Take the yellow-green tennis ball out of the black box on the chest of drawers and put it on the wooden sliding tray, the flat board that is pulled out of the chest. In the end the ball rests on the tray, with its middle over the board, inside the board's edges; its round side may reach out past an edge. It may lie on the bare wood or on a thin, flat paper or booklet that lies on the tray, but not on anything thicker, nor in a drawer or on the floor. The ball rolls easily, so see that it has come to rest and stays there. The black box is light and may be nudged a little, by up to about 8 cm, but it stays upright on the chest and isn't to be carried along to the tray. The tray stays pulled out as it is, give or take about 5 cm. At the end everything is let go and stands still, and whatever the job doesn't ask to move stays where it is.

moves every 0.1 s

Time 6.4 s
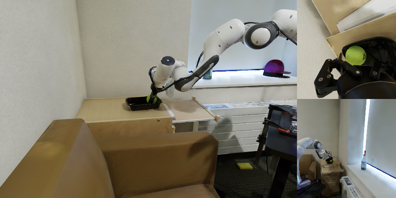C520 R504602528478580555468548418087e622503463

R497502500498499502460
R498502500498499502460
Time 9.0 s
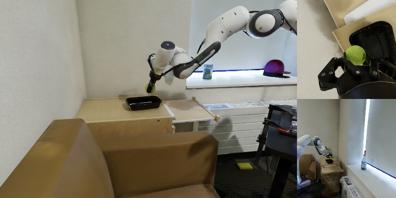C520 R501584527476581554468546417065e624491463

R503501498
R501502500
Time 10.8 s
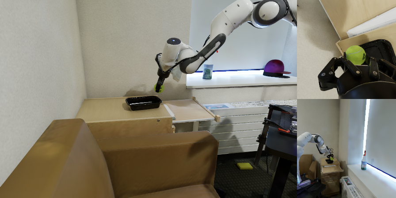C520 R518585531484588545465538414065e631478468

R584507489478500493490
R582513486478500493490
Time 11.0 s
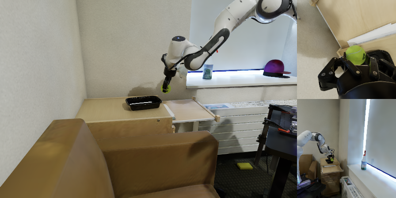C520 R530587532488593536465530411065e636473472

R579518484479500494490
R574526484479500494490
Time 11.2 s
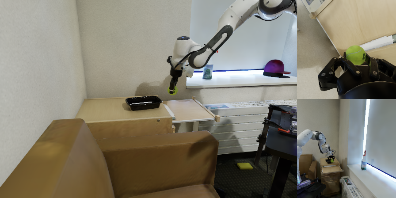C520 R541590532492596526465522409065e641469476

R569531485479500494490
R557534486481500495490
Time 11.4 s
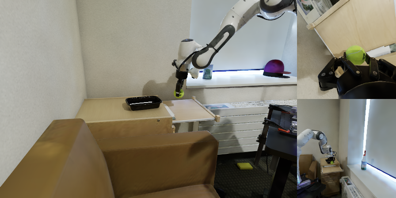C520 R552596532496599516464513408065e645468480

R546535487483500495490
R530533487486500496490
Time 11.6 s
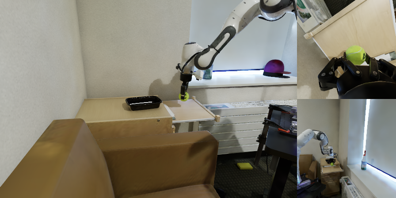C520 R559602532499600508463507407065e647469484

R518532487488500497490
R508527489492499499490
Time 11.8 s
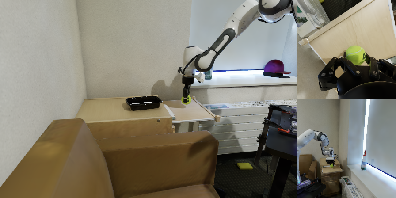C520 R563607530501600503463503407065e648471486

R502522492495499500490
R497515495497499500490
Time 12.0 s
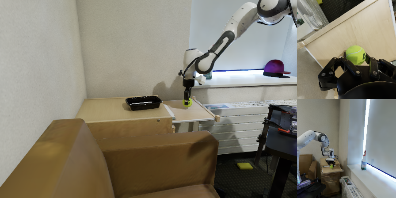C520 R565611529502600501463502407065e648473487

R495510496
R494506498
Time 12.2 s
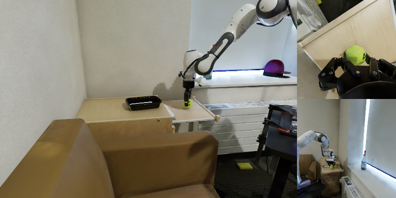C520 R565612529502600500462501407065e647474487

R494504498
R494502498
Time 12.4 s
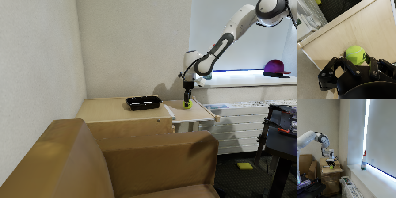C520 R565613529502600500462501407065e647475488

R494501498
R494501498
R494501498
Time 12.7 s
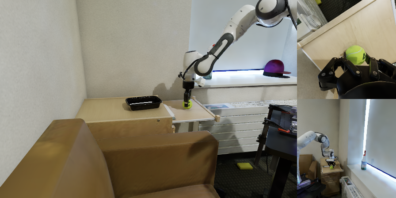C520 R564613529502600500462501407065e647475488

R495501498
R496501498
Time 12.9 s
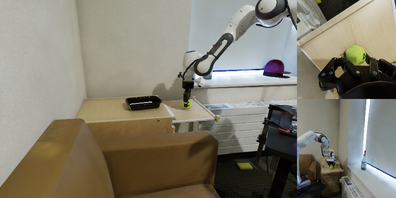C520 R563613529502600500463501407065e647476488

R498501499
hold
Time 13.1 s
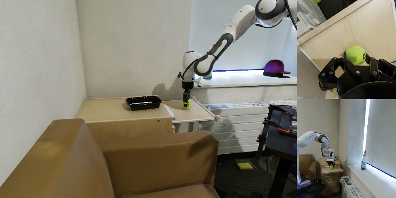C520 R563613528501600500463500407065e647476488

hold
hold
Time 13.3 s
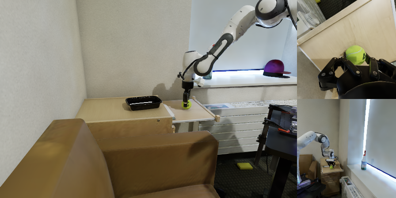C520 R563613528501600499463500407065e647476488

hold
hold
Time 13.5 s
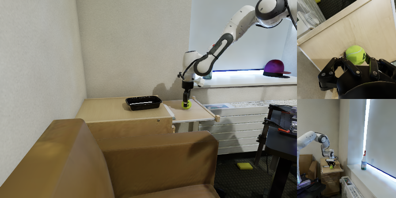C520 R563613528501600499463500407065e647476488

hold
R501500501500499500523
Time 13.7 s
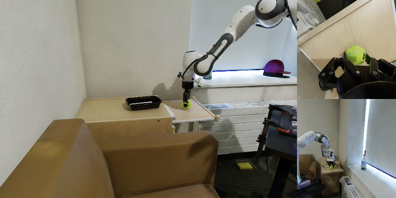C520 R563613528501600499463500407065e647476488

R501500501500499500523
R501495501500500500523
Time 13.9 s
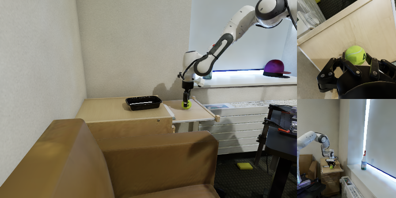C520 R563614528501600499464499407076e647476488

R501488501501500500517
R500473500501500500507
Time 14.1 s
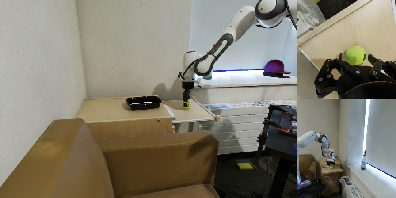C520 R563613529501600499464499407089e647476489

R500459500
R502447500
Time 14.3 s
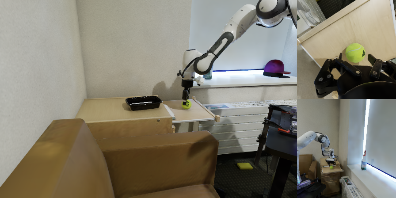C520 R561609529499600500464500407088e648474488

R506440498
R509443495
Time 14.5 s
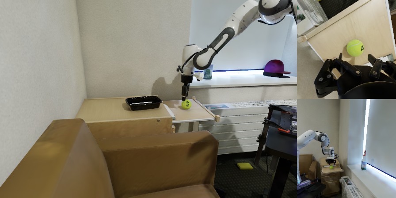C520 R560602531499600501464501407088e650471487

R511449492
R512460490
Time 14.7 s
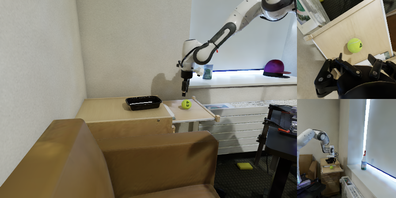C520 R560595531499600502464501407088e651467486

R512468489
R512477489497501498500
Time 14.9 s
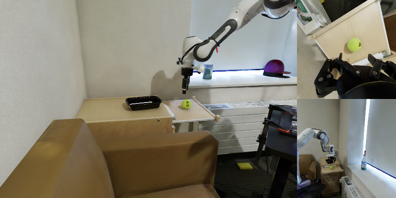C520 R560592531500600502464502407088e652465485

R511482490497501499500
R510487490
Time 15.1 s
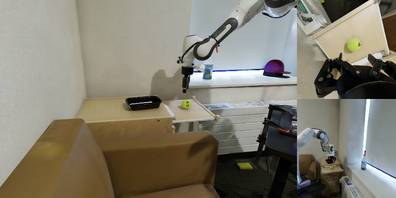C520 R561591531500600501464501407088e653464484

R510489491
R509490490
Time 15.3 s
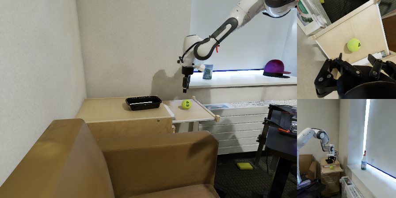C520 R561591531500600501464501407088e653464484

R508490491
R508489491
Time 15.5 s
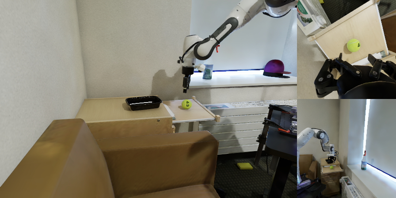C520 R561590530499600500464500407088e653463484

R507490492
R506492495
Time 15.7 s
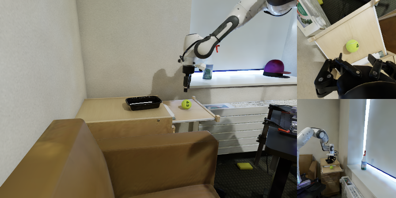C520 R562588529500600499464499407088e654462483

R504496497
R502500499
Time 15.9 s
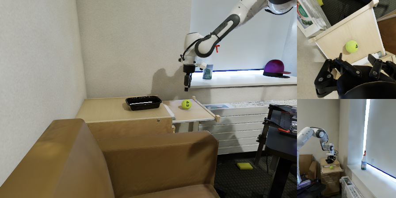C520 R563587528500600499463499407088e654460483

R500502501
R499503502
